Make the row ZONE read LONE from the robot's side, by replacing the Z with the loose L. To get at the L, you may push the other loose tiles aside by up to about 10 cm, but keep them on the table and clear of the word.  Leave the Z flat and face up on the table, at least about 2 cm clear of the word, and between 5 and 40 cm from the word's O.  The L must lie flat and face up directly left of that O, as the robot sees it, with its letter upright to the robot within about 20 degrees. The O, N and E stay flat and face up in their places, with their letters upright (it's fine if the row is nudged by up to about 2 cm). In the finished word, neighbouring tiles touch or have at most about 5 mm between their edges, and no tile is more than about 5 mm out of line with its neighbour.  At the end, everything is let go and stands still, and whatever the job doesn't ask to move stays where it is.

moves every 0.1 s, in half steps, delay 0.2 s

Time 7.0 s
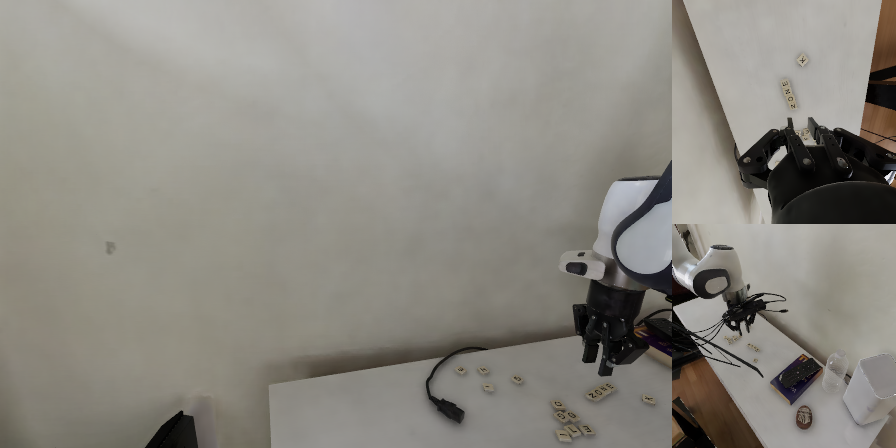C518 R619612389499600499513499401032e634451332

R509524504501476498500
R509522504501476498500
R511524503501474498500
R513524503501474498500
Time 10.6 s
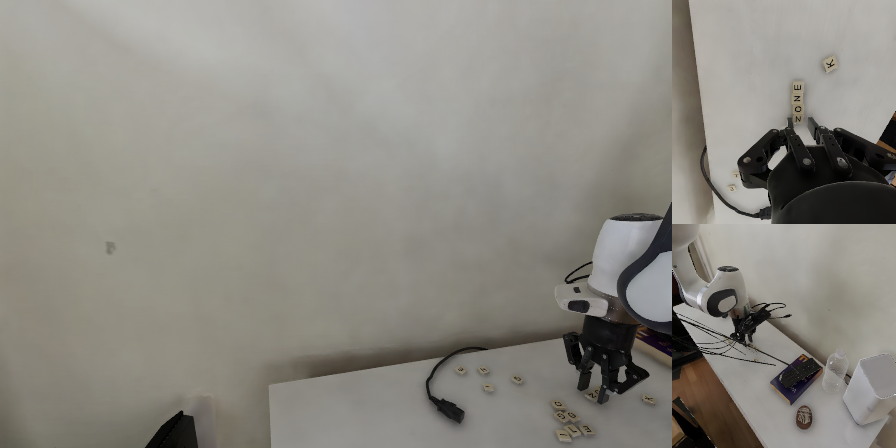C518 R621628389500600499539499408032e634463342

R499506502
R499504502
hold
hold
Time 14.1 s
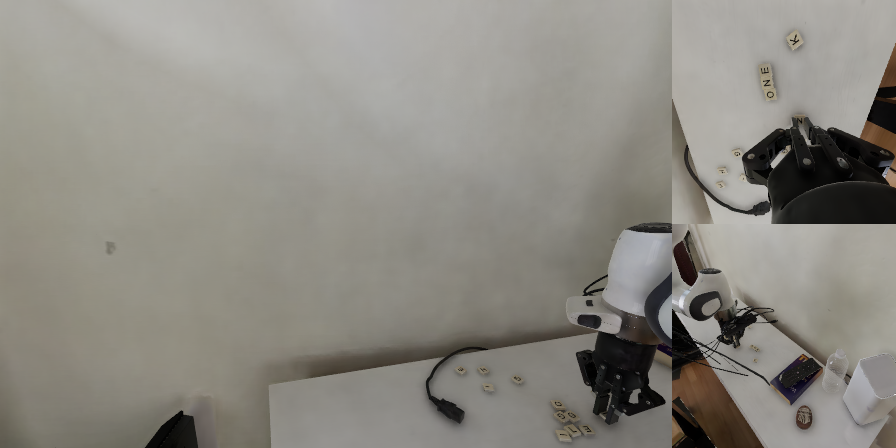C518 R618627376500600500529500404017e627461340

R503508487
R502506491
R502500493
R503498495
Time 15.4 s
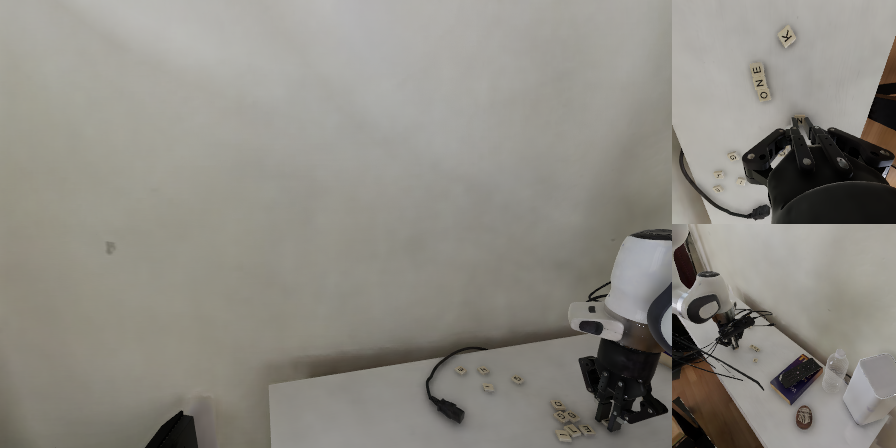C518 R618629374500600500526500403017e626462341

R501498498
R501498498
R501498498498500500519
R501498498498500500519
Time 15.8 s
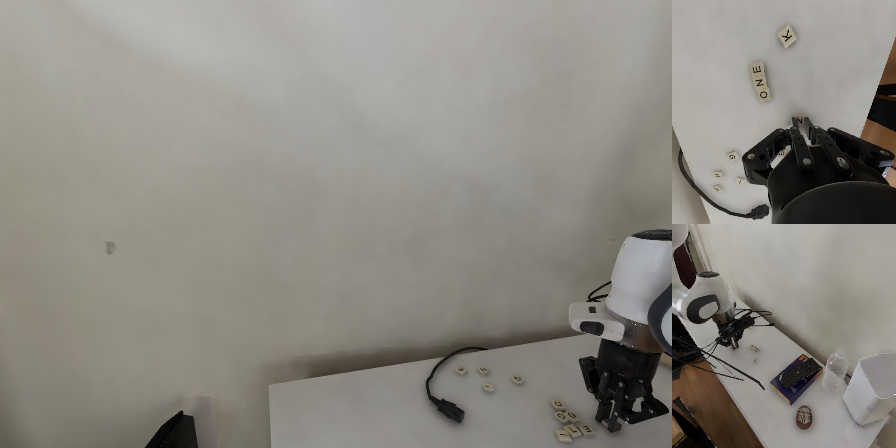C518 R618629374500600500527500404017e626462341

R501498498498500500519
R502496500500500500511
R501496504
R501496504
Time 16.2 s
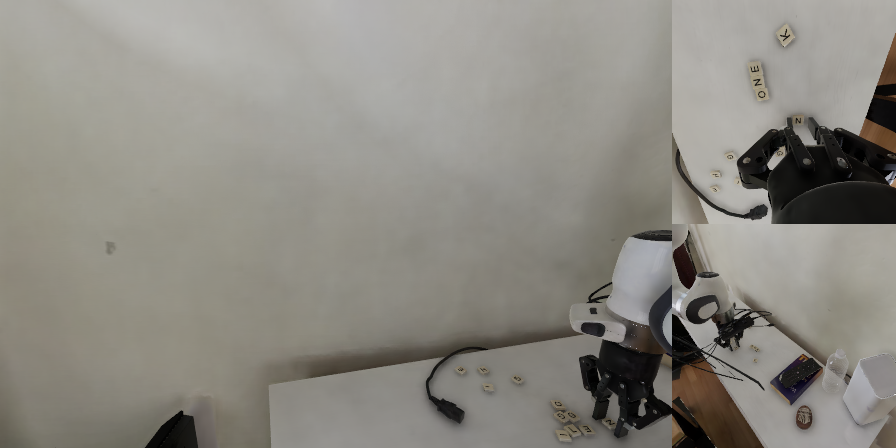C518 R618630374500600500527500404035e626462341

R501496504
R501496504
R501496504
hold
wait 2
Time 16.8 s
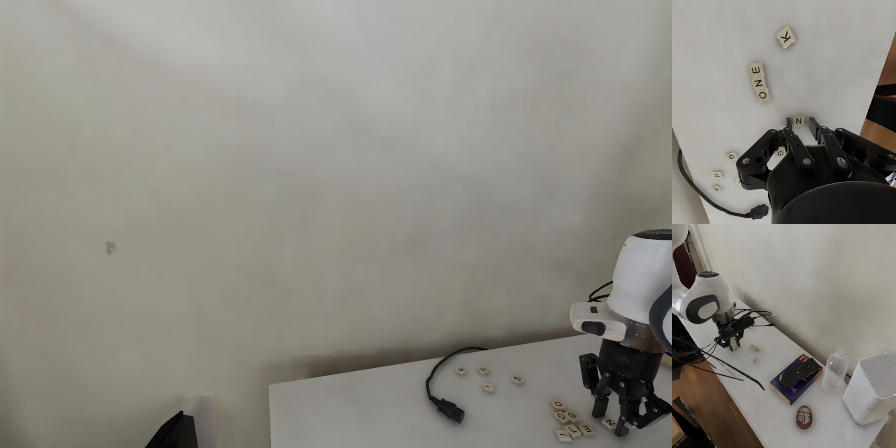C518 R618629374500600500527500404036e626462340

R500492498
R500482498
R488464495
R479450491
R450452484
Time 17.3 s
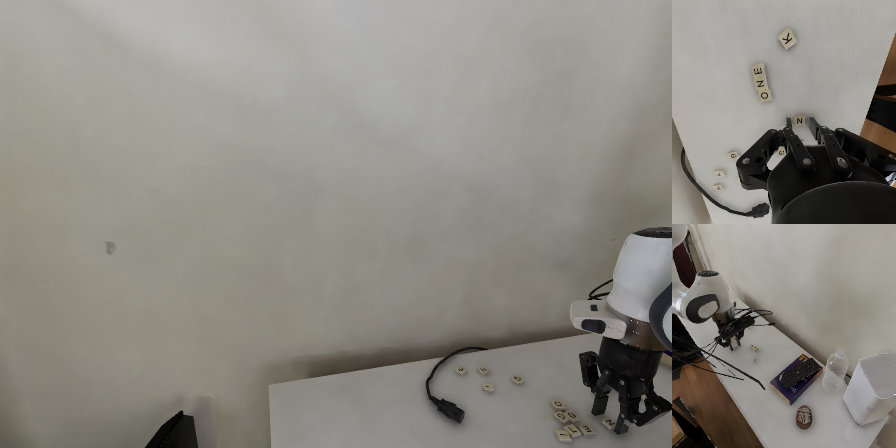C518 R618628375500600501527501404036e626461340

R432458478
R439472478
R438486477
R443494479498506499500
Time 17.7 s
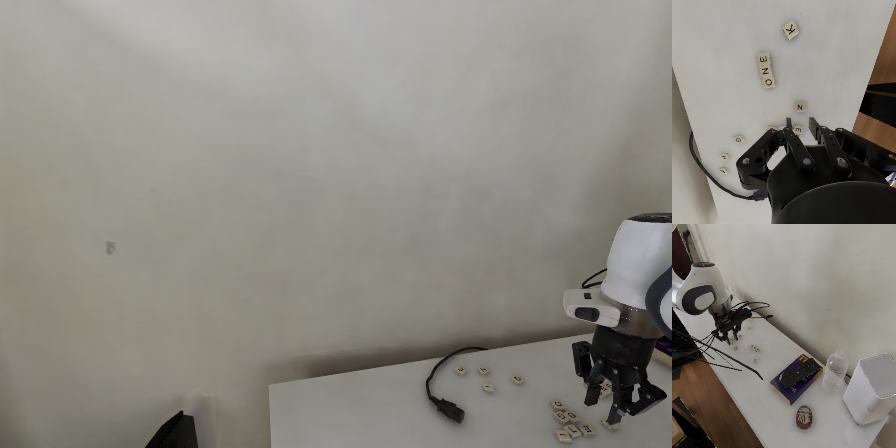C518 R612622374499600501529501404036e625456336

R448498482498506499500
R455500485498506499500
R468500489499506496500
R473500492499506496500
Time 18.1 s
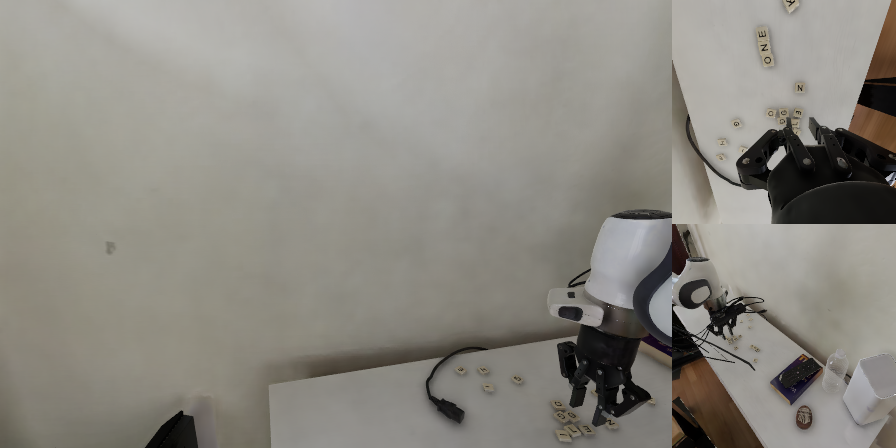C518 R603621371499600500529501404036e621454334

R476500494
R478500495
R478500495
R479500497
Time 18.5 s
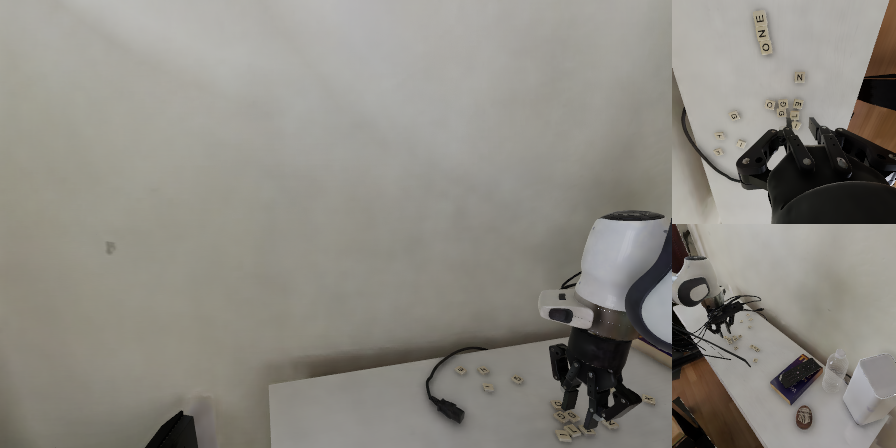C518 R600621370499600500529500404036e618454334

R479500497
R483500498
R488500501
R492500502
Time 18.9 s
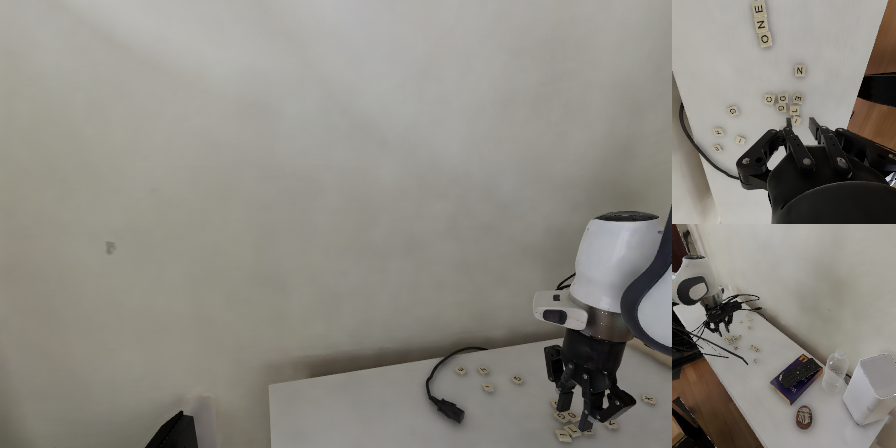C518 R597621369499600500528500404036e617454333

R495500503
R497500503
R497500503
R497500503
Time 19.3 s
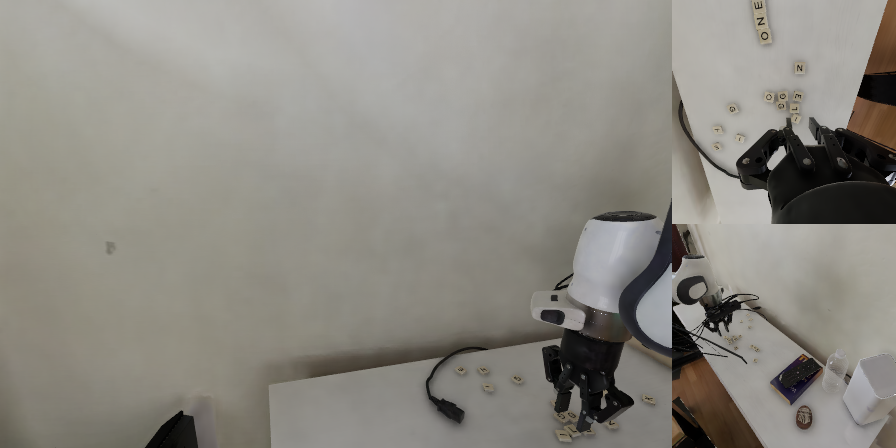C518 R596621369499600500528500404036e616454333

R497500505
R499502504
R501502504
hold
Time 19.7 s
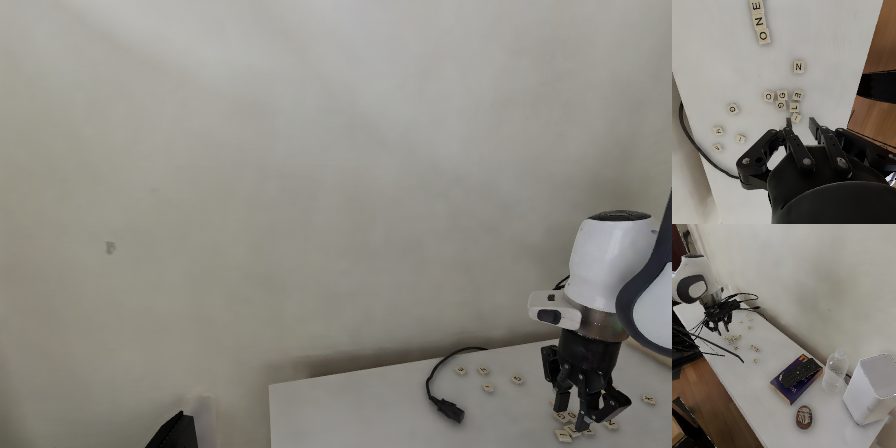C518 R596620369500600500526500404036e615454332

hold
hold
hold
hold
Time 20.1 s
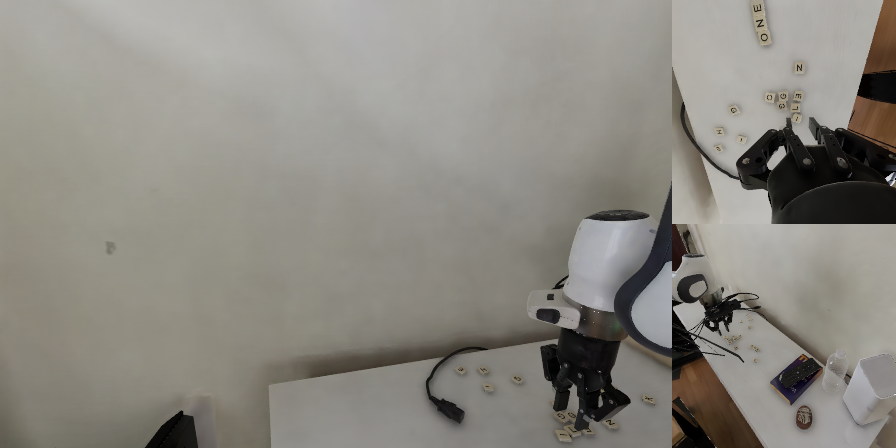C518 R596620369501600500526500403036e614454332

R498516499
R496528499
R496536499
R494542501500502502500
R493538504
R493536506
R491534506
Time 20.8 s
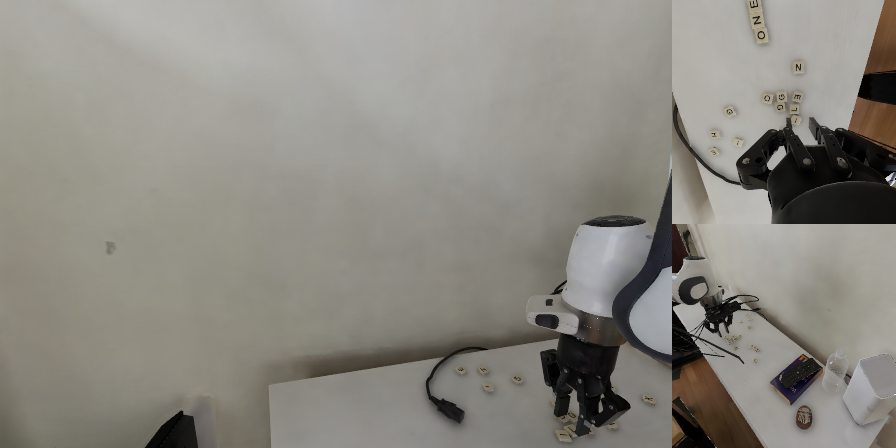C518 R596623368502600499526498403036e614456334

R491532506
R491534506
R491530506
R493524506
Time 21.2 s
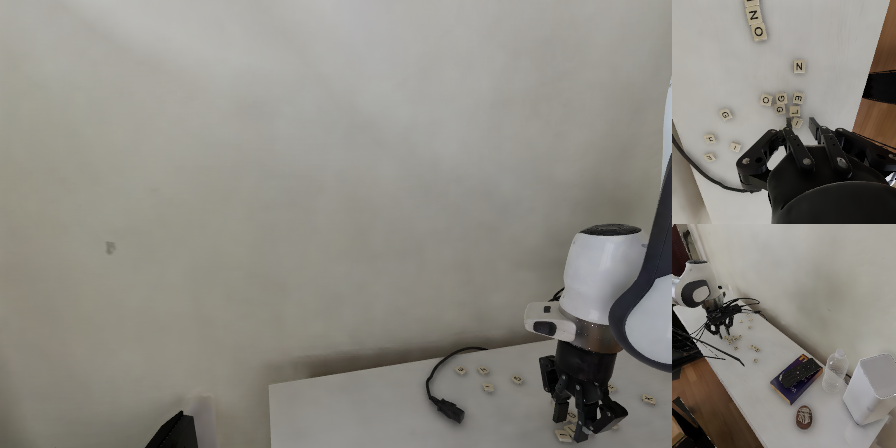C518 R596626368502600498526498403036e612459336

R493518506
R493514506
R493512506
R493512504
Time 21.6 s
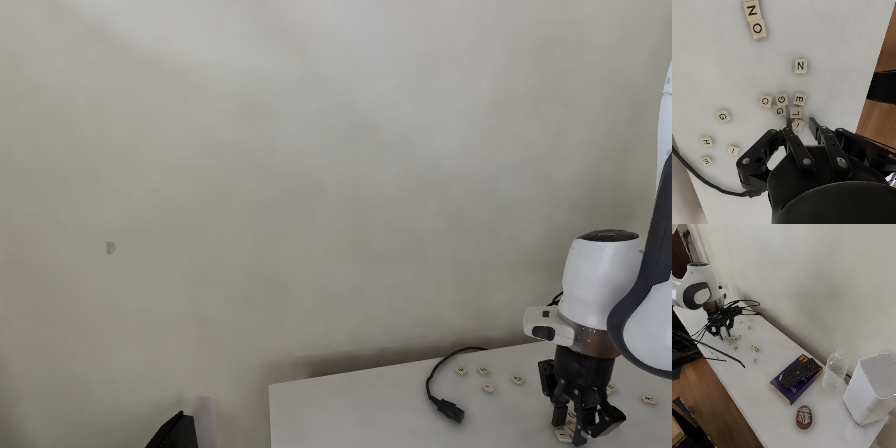C518 R596628368502600498526498403036e612460337

R494512501
R496510501
R496506501
hold
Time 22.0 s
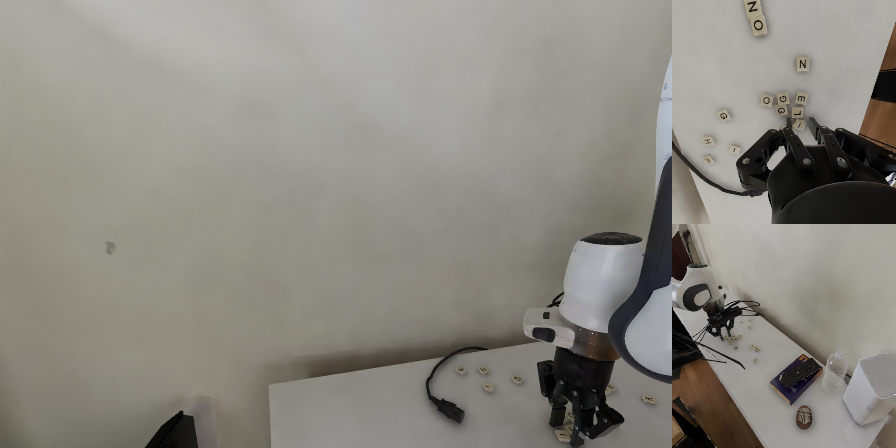C518 R596629369500600500525499403036e611462337

hold
hold
hold
hold
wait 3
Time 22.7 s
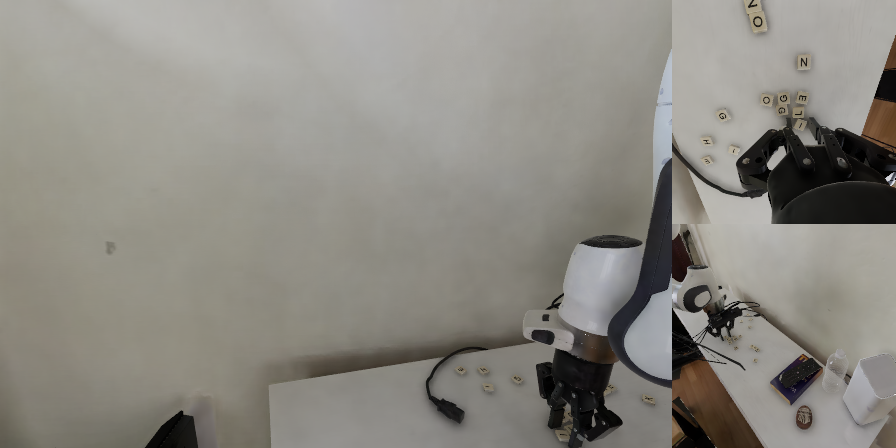C518 R595630369500600500525500403036e611462338

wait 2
R508496500
R515496500
R517496502
R521496503
R521496503
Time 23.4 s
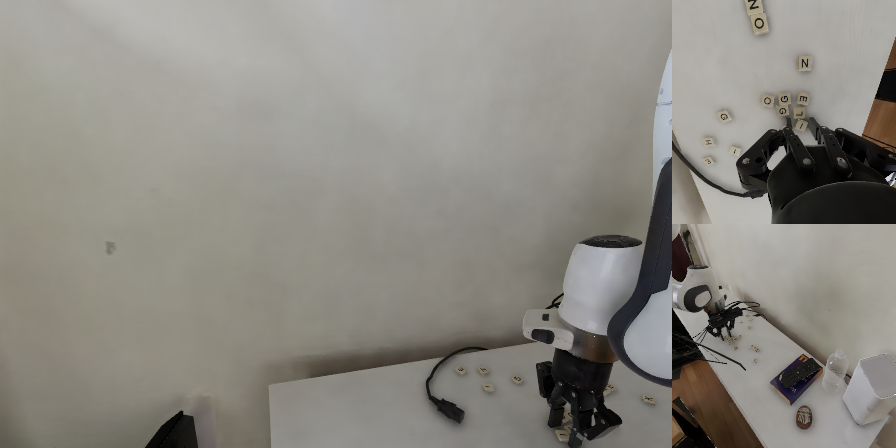C518 R596630370500600500525500403036e611462338

R521496503
R518496499
R514496498
R510496498
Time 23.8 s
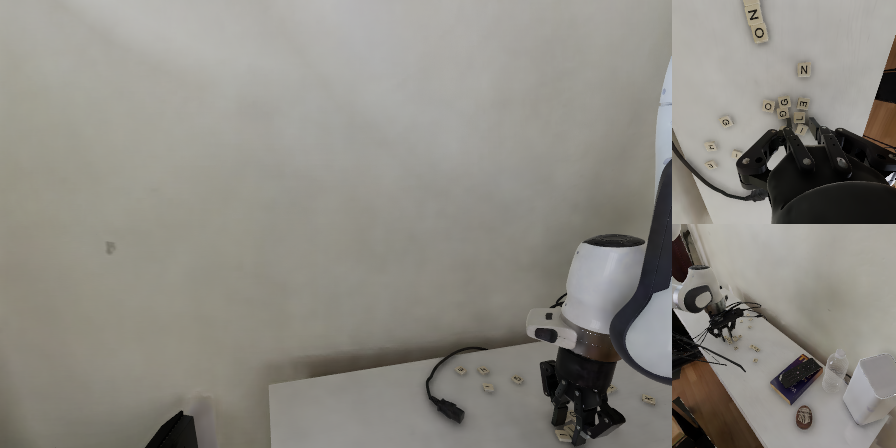C518 R598630370501600500524500403036e612462338

R507496496
R507496496
R507496496
R503496495
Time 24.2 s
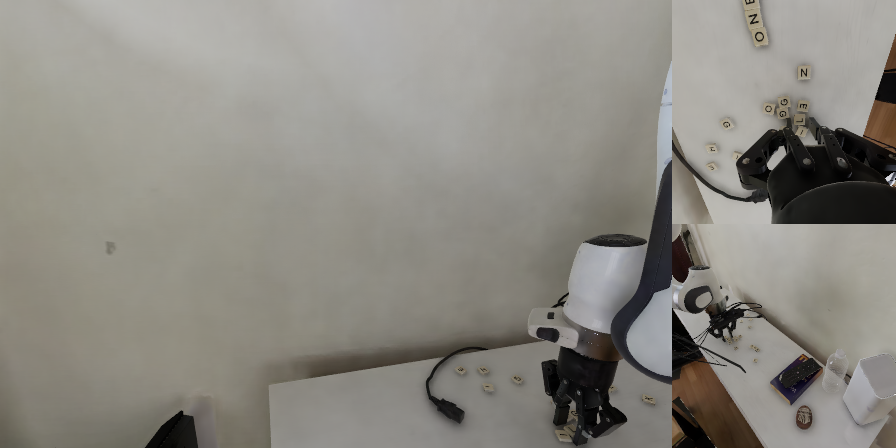C518 R599630371501600500524500403036e612462338

R499496494
R497496495
R495496497
R497496497
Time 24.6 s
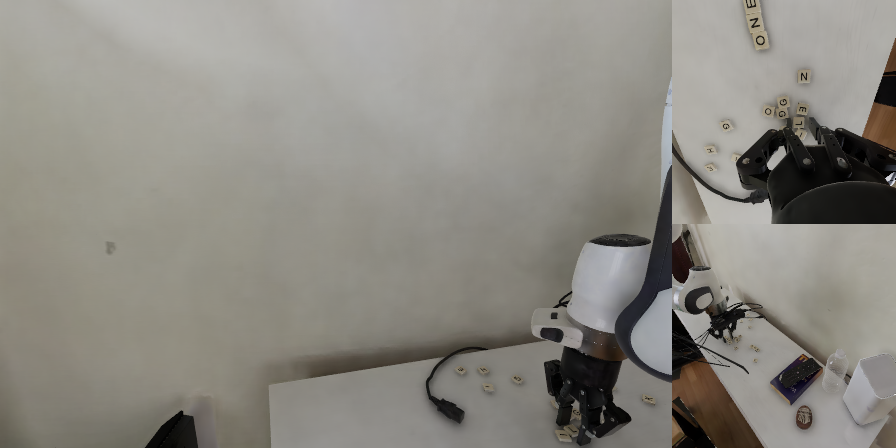C518 R600630370500600500525500403036e614462338

R498496499
R500496500
R500496502
hold
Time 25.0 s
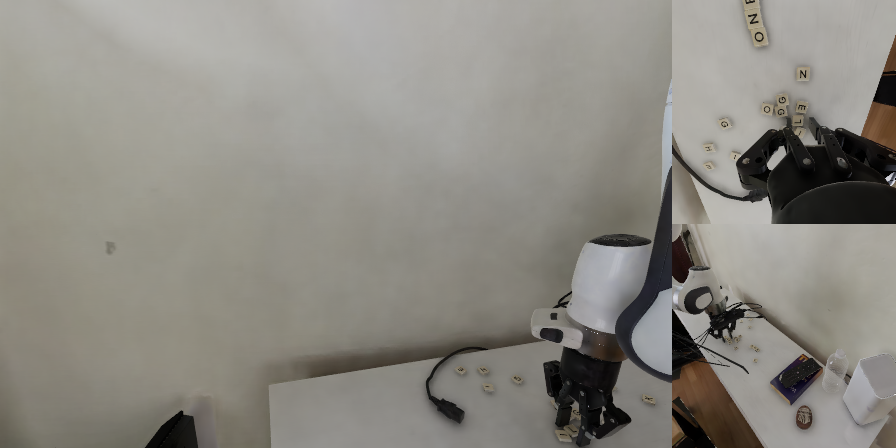C518 R599630370500600500526500403036e614462338

hold
hold
hold
hold
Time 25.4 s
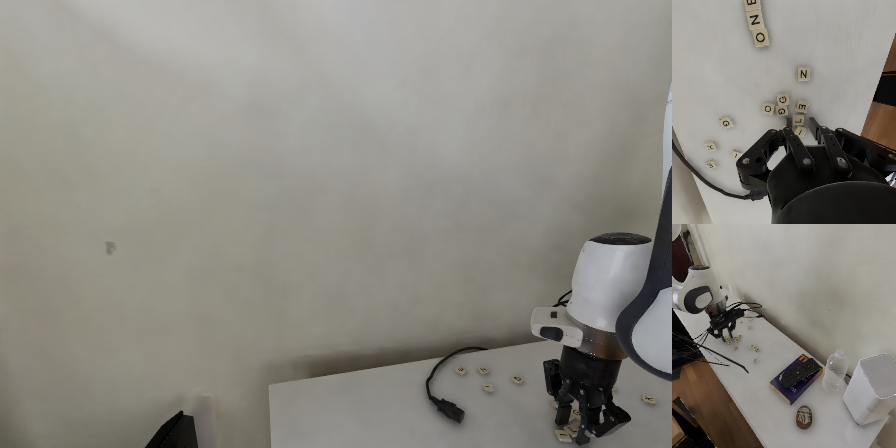C518 R599629370500600500526500403036e614462338

R502500500500500498463
R502500500500500498463
R502500500500500498467
R502500500500500498476
R502500500500500498483
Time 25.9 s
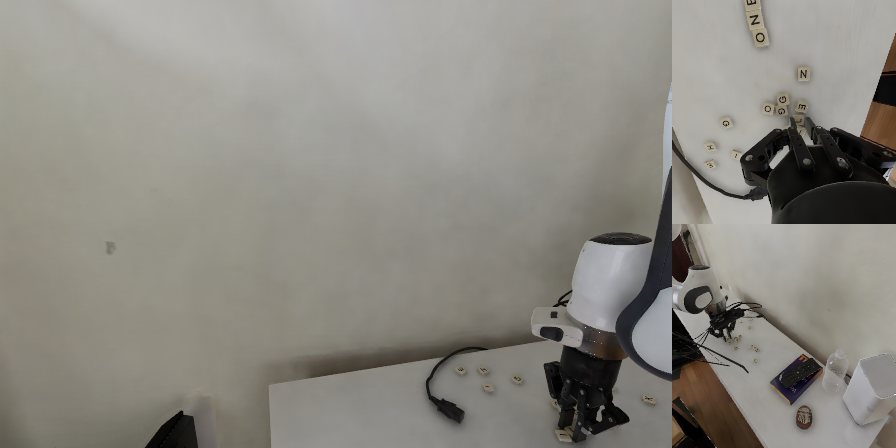C518 R599629370500600500526500403021e614462338

R502500500500500498483
R502500500500500498483
hold
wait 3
R500490500
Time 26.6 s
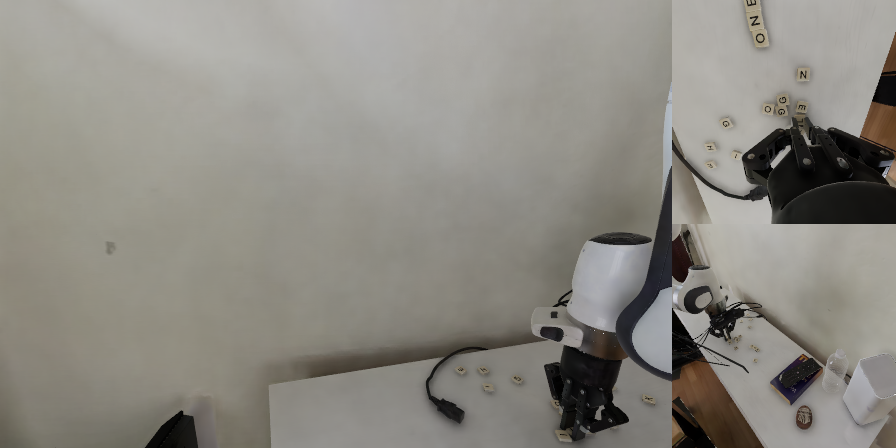C518 R599629370500600500526500403017e614462338

R500480500
R511464512500496500490
R522448521500492502490
R541452541500490502490
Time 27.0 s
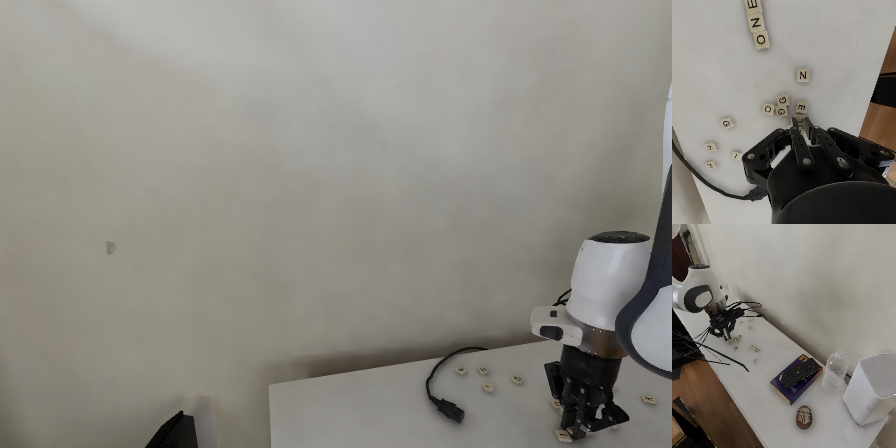C518 R600628370501600500526499403017e614461337

R559460553499488504490
R564474556499488504490
R561490561499488504490
R550504559499488504490
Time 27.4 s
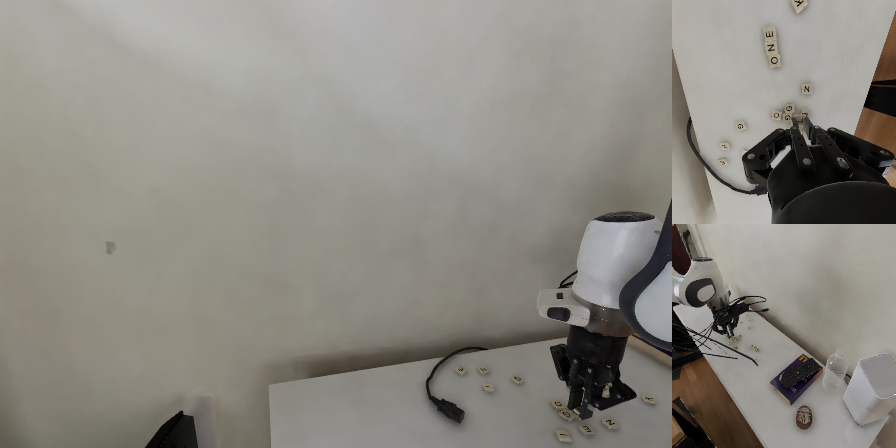C518 R606622375502600500529499404017e620456335

R537512555499488504490
R525516549501490504490
R514520540501492504490
R506530532499492504490
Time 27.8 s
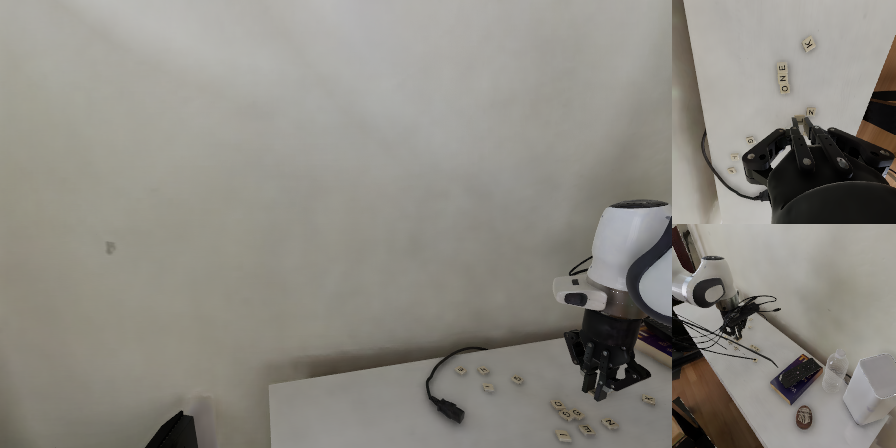C518 R616619383502600500534499406017e629455336

R503536526499492504490
R500538525500492506490
R500540525500492506490
R502538524500492506490
